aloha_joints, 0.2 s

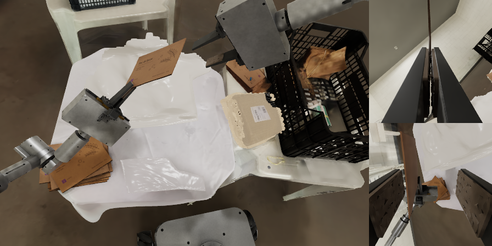R joints 40 73 -22 -75 140 29 87, 505 119 395, 30 58 -75, -32 -68 -66, 47. L joints 63 51 -29 -76 131 73 -145, 509 295 273, 48 -74 47, -31 -64 -70, 0. Camera 176 295 725, 41 -24 -88, -19 -96 18
[1.102, 0.891, -0.505, -1.332, 2.288, 1.268, -2.529, 0.01, 0.690, 1.272, -0.386, -1.314, 2.443, 0.514, 1.517, 0.61]

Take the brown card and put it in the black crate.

[1.102, 0.891, -0.505, -1.332, 2.288, 1.268, -2.529, 0.00, 0.684, 1.312, -0.373, -1.273, 2.449, 0.500, 1.528, 0.61]
